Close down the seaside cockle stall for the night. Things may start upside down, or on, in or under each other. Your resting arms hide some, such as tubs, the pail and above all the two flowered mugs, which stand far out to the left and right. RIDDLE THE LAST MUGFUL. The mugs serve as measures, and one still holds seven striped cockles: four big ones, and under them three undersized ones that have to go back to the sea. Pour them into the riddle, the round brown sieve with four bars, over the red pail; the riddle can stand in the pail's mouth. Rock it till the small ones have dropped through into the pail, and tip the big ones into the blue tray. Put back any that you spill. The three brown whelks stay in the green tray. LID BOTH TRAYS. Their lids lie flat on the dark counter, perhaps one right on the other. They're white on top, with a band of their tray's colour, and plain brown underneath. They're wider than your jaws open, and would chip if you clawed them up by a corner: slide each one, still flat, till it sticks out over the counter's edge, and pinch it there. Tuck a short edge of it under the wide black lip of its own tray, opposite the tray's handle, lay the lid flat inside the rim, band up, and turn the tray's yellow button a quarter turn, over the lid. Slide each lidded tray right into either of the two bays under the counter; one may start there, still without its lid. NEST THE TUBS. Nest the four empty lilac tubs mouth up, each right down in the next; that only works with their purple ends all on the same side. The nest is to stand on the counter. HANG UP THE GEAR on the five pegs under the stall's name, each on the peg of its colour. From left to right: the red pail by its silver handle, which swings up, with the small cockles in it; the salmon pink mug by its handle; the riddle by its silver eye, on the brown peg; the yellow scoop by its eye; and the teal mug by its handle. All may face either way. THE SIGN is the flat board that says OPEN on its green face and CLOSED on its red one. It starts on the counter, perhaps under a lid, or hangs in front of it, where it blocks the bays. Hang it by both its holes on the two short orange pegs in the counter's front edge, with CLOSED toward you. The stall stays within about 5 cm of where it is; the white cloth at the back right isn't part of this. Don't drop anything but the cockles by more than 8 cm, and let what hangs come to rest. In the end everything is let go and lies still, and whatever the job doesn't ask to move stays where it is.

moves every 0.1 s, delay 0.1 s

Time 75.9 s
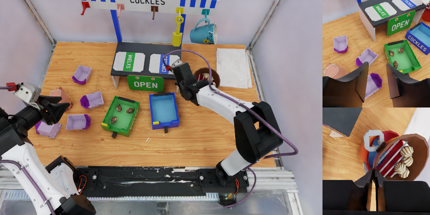C563 R546689373517568571574443535004 L424650332550521584586501448035

R499492502503501501496
R499496503
R499498502
R499498502
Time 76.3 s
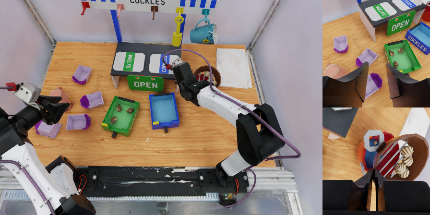C563 R547687373518566573574442533004 L424650332550521584586501448035

R499498502
R499499502
R499499502
R499499502
R499499501
R498499501
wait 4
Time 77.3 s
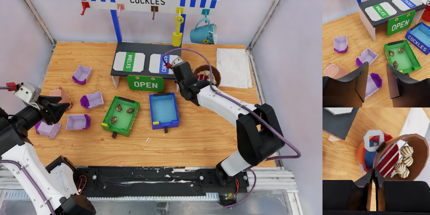C563 R546686373518565574575442532004 L424650332550521584586501448035

hold
R497501491
R495502483
R500501498
R509503513
R515508520497502497496
R508509504497501497496
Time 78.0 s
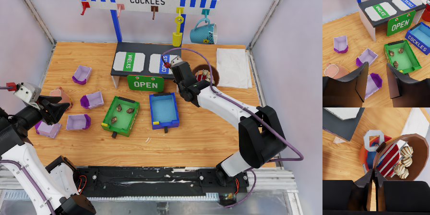C563 R545684374516564575577444531004 L424650332550521584586501448035

R497511481496499497496
R492512469496497497496
R498511482496498497496
R510509499497501496496
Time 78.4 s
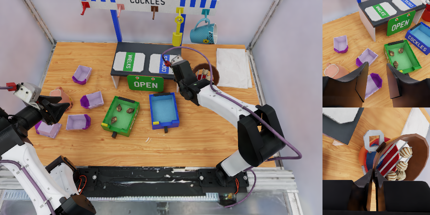C563 R543684373514564576577445532004 L424650332550521584586501448035

R516510512496502496496
R516510517496502496496
R510509517497500496496
R503510506496498496496
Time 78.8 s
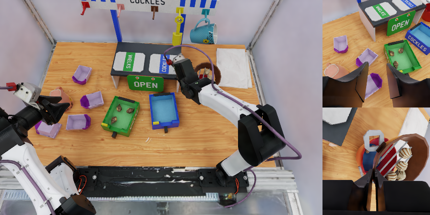C563 R546684376517564575578444530004 L424650332550521584586501448035

R500511498496498497496
R499511493496498497496
R498511491496498497496
R499511488496498497496
R499512486496499497496
R500512486496499497496
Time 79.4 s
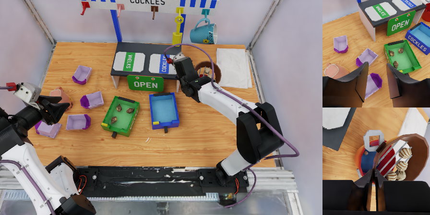C563 R546684377517564575577444530004 L424650332550521584586501448035

R502512486496499497496
R505511487496500496496
R506510488497500496496
R505510489497500496496
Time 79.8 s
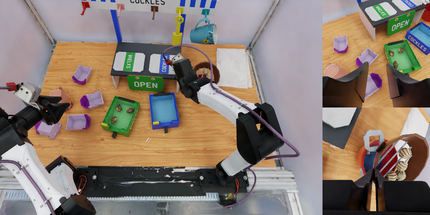C563 R545684376516564575577444531004 L424650332550521584586501448035

R505510489497500496496
R505508492497500497496
R504504495498501498496
R504502497
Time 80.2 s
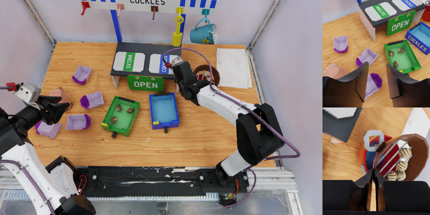C563 R545686374516565574576444533004 L424650332550521584586501448035

R503501498
R502501498
R502501499
R501501499
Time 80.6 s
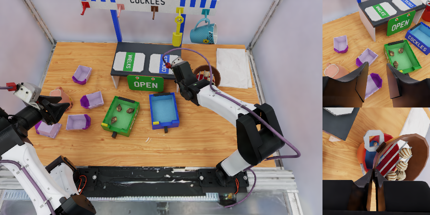C563 R546687374518565574575443533004 L424650332550521584586501448035

hold
hold
hold
R500492492496501501496
R500485484492503502496
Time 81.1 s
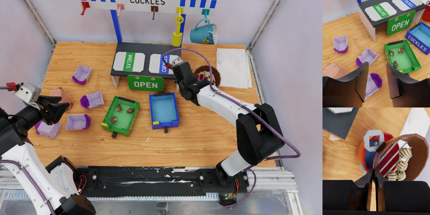C563 R546687373518566573575443533004 L424650332550521584586501448035

R483477471488507510496
R464469463488511519496
R445469459487514524496
R438475455484516525496
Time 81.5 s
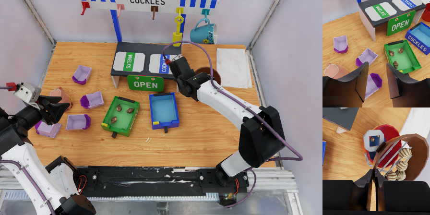C563 R542680367517572567582452532004 L424650332550521584586501448035

R433486460482518523496
R429501467480519520496
R427519472478519516496
R428527476478519514496
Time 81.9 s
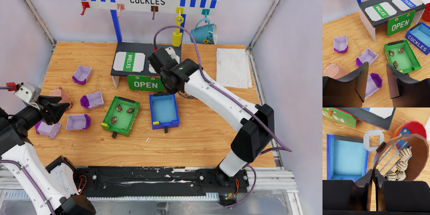C563 R520670358506581558594476523004 L424650332550521584586501448035

R430530480479519512496
R432529482480519510496
R427527489483516512496
R423526494485514514496
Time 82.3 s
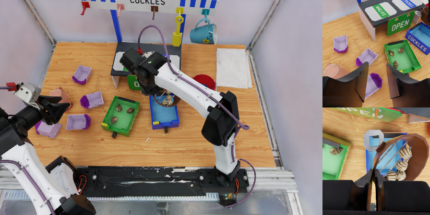C563 R497676356504589545599491510004 L424650332550521584586501448035

R441514499489508522496
R460502502493503530496
R489492498494499532496
R497475501498498537496
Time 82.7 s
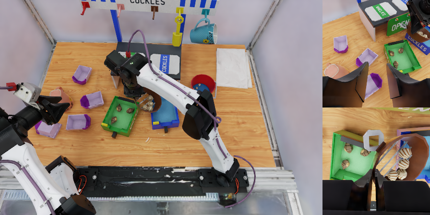C563 R481684354493593535600507503004 L424650332550521584586501448035

R498462507502498539496
R495461507504497539496
R493470505503495535496
R494480503502494532496
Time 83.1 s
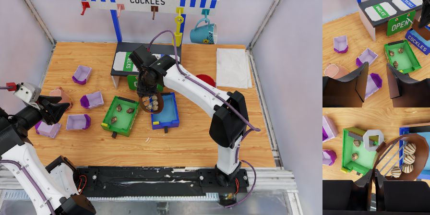C563 R487677354467588535594535499004 L424650332550521584586501448035

R496483503502494531496
R499482503502494531496
R500477502503493532496
R501473503504493533496
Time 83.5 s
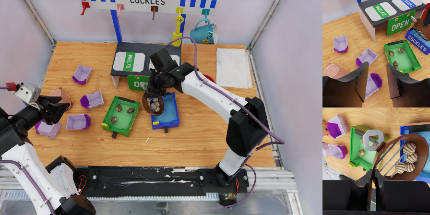C563 R493677353449579534584555498004 L424650332550521584586501448035

R502473502505493532496
R503474502505493532496
R502475501505493531496
R502475501506492530496
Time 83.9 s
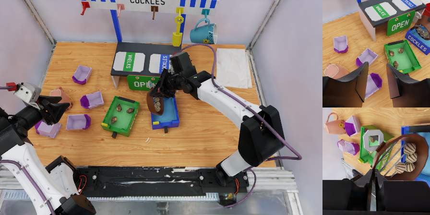C563 R498675354433566534569572497004 L424650332550521584586501448035

R503475500506492529496
R504474500507492528496
R507474499507492528496
R508474498508491528496
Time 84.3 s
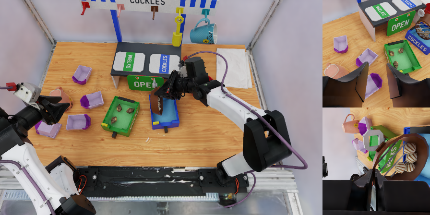C563 R503674355421551535553585496004 L424650332550521584586501448035

R509474498509491528496
R510474497509491527496
R511474495510491527496
R512475494511490526496
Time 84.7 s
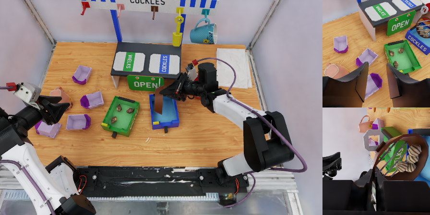C563 R508673355413533537534594497004 L424650332550521584586501448035

R514478493510490525496
R515483493509490523496
R516497493503492519496
R516508493499494516496
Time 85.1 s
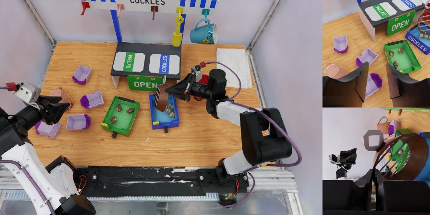C563 R514670356408512538513599500004 L424650332550521584586501448035

R510507493499494511496
R504502493501494507496
R500495492504494504496
R499494492505494502496
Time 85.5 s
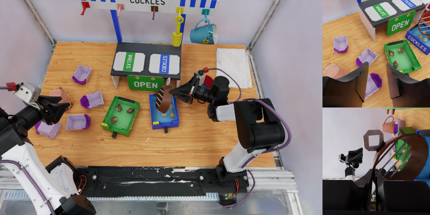C563 R517673356407505538503600495004 L424650332550521584586501448035

R500499493503494501496
R500500493502494501496
R500501494502495501496
R500503497501497500496
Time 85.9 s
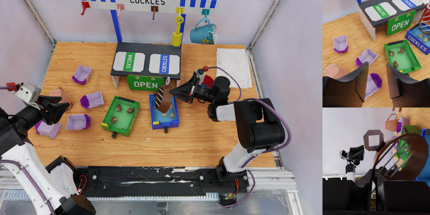C563 R517671355406502535501600499004 L424650332550521584586501448035

R501503499
R501503500
R501502501
R500502501
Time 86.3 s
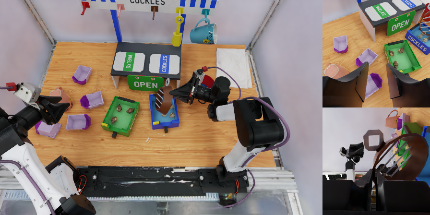C563 R517671354405501532501600499004 L424650332550521584586501448035

R500502501
R500502501
R500502501
R500502501
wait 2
